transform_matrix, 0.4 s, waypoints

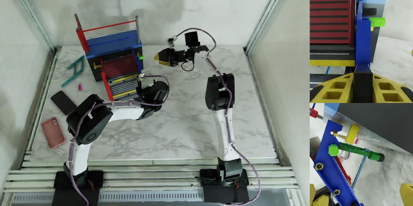R 535 -38 149, 4 96 -28, 49 -26 -83, 92. L 424 38 151, 94 28 -21, 30 -95 4, 14. Camera -170 -5 946, 50 -1 -87, -1 -100 1
right matrix: 0.868 0.495 0.040 0.535 0.105 -0.262 0.959 -0.038 0.485 -0.829 -0.280 0.149; gripper: 0.092
left matrix: 0.193 0.298 0.935 0.424 0.104 -0.954 0.282 0.038 0.976 0.043 -0.215 0.151; gripper: 0.014

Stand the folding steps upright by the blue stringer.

right gripper: 0.093
left matrix: 0.233 0.291 0.928 0.422 0.075 -0.957 0.281 0.045 0.969 0.004 -0.245 0.129; gripper: 0.000
